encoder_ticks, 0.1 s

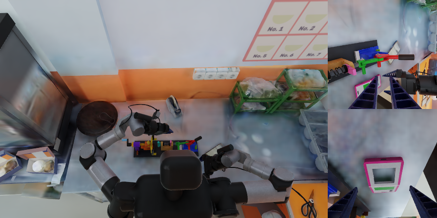R joints -3 -94 28 -133 -98 41 34, 200 -204 60, 2 47 -88, -100 8 3, 87. L joints -71 59 -44 -110 98 60 31, 387 -25 256, 16 -71 -69, -13 -71 70, 21. Camera -100 49 1320, 53 -3 -85, -5 -100 1
2011,978,2361,539,931,2516,2432,87,1237,2723,1549,801,3164,2730,2399,21

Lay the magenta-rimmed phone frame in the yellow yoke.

2005,1003,2376,545,967,2520,2440,87,1237,2723,1549,801,3164,2730,2399,22
